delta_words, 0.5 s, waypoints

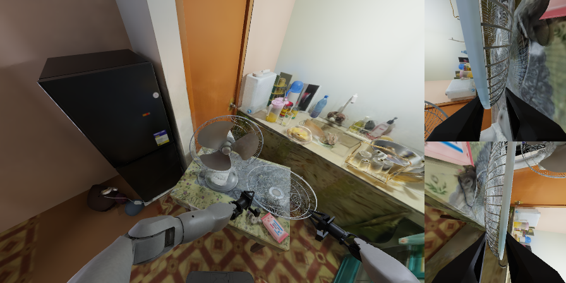R 558 818 253, -47 34 81, -8 -94 34, 34. L 260 843 370, 75 31 59, -15 94 -30, 37. Base. Camera 949, 0 70 71, 100 0 0

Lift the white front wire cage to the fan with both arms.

R left 64 up 119 near 46 tipnear 21 tipleft 2 close 34 L left 66 up 89 near 62 tipnear 21 cw 1 tipleft 2 close 37 B500500500
